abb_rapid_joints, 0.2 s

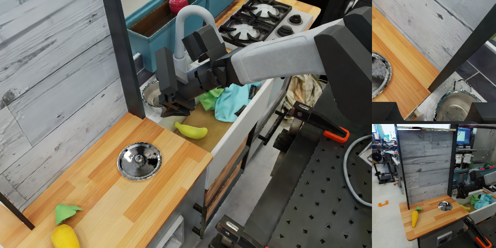R joints -12 176 134 -5 -35 -51, 648 -69 22, 67 45 -59, 69 -67 27, 32. Camera 299 310 603, 37 -50 -78, -80 -60 0
MoveAbsJ [-12.2,175.5,134.3,-5.2,-35.4,-50.9], vmax, fine, tool0;
g_MoveTo 31.6;

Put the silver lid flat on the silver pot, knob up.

MoveAbsJ [-12.1,168.7,130.1,-5.8,-35.1,-50.4], vmax, fine, tool0;
g_MoveTo 32.2;
